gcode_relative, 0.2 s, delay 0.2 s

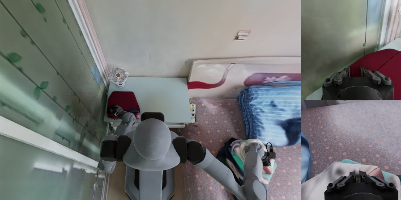R -6 -895 266, -22 -70 -68, -96 29 1, 10. L 462 379 252, 58 68 -45, 76 -65 0, 27. Camera -171 6 1540, 48 1 -88, 2 -100 0

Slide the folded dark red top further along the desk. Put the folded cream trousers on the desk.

T1 G91 G1 X10.1 Y3.8 Z22.9 A0.0 B0.0 C0.0 S0.0
T2 G91 G1 X-19.0 Y-15.0 Z27.4 A-0.1 B0.1 C-1.3 S32.3
